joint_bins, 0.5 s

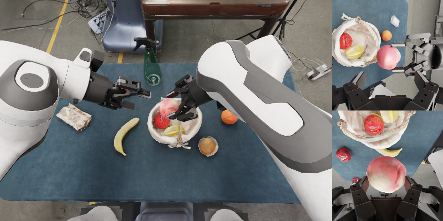R joints 15 -22 -3 -146 49 119 28, 386 -30 314, -5 68 -73, -100 -6 2, 63. L joints 5 -32 -7 -148 -58 108 -26, 375 62 369, 4 -77 -64, 4 -64 77, 85. Camera 138 -35 852, 39 4 -92, 2 -100 -3

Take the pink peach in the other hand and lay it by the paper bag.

129 128 127 128 128 128 128 68 128 128 128 128 128 128 128 255
